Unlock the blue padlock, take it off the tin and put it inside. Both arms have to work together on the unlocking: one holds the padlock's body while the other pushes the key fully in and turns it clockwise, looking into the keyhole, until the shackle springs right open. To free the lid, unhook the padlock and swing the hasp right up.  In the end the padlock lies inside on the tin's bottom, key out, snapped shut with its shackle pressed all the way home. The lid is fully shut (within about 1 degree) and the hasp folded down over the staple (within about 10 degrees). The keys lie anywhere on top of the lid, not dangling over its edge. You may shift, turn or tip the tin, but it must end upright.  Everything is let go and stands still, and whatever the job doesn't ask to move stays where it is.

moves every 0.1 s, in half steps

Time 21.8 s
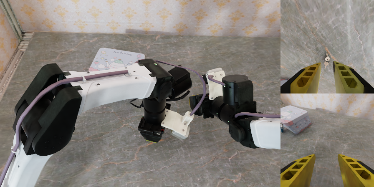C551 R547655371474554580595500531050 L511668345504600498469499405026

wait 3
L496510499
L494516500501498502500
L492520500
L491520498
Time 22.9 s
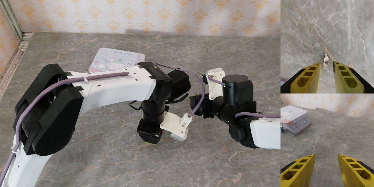C551 R547655371474554580595500531050 L509670344502600497471498404026

L495524506
L497518505
L497514505
L495514506
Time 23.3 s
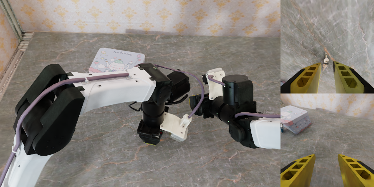C551 R547655371474554580595500531050 L510671344502600498472499404026

L495514504
L495514504
L497510503
L501504504
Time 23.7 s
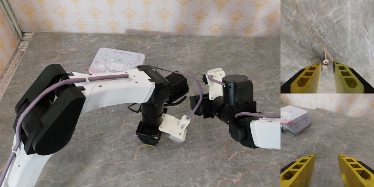C551 R547655371474554580595500531050 L509673344502600498472499404026

hold
hold
hold
hold
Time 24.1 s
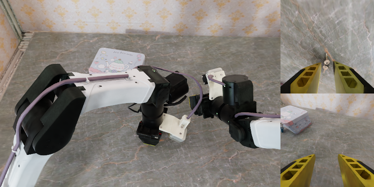C551 R547655371474554580595500531050 L509673345503600499472499404026

L498502501
L496506501
L496508501
L498510501
L501508502
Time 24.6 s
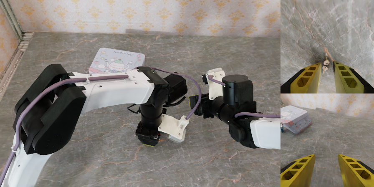C551 R547655371474554580595500531050 L508674345502600498473499404026

L502510501
L500512500
L500514500
L500514500
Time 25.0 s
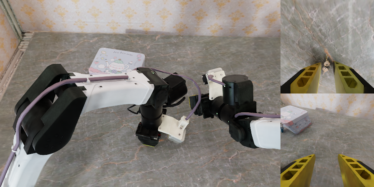C551 R547655371474554580595500531050 L509675345503600499473500404026

L500500500
hold
L500498500
L500496500
L500494500
L499492498
L499490498
L499490498
L499492498500500500490
L499492498500500500490
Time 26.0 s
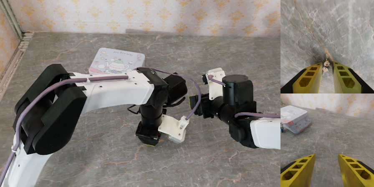C551 R547655371474554580595500531050 L509675345503600499473500404019

L499492498500500500495
L499492498
L499492498
L499492498
L499492498
L499492498
L499492498
L500492500
L500492500
L499492498500500500495
L502492499500500500495
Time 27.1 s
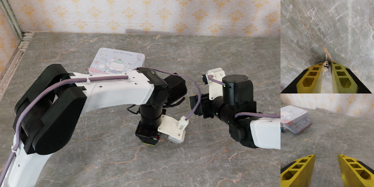C551 R547655371474554580595500531050 L508675344502600498473499404014

L502492501
L505492503
L507492504
L507494504
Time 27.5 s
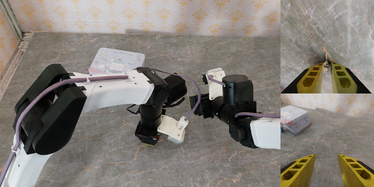C551 R547655371474554580595500531050 L508674344501600498473498404014

L507494504
L505496503
L503498503
hold
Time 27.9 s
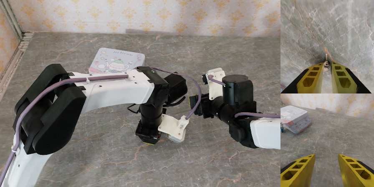C551 R547655371474554580595500531050 L508674345502600498473499404014

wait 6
R495496491489498512494 L502492499
R490492480478498523494 L502484499
R485490471467498535491 L502476499500500494500
R482480468462498541494 L500468500499500490500
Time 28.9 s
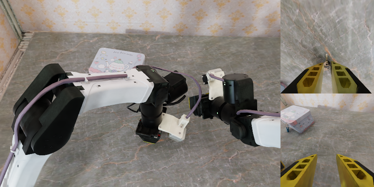C551 R545655369468558575594511532040 L509672345504600499473500404014

R485478465459498544492 L499464498494500481500
R483484459455498545494 L498468494488500474500
R479490450451498546492 L497478490484502469500
R472492444449496547495 L503486489483504465500
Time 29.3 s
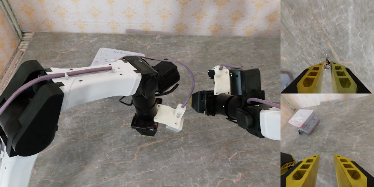C551 R543652366456563564590534528030 L507665346514599498476502403014

R464492436451496546495 L509488489482506462500
R457490434451496546500 L512486490483506457500
R451490429452496548500 L513484494485508457500
R449490428452496548500 L515484493484508455500
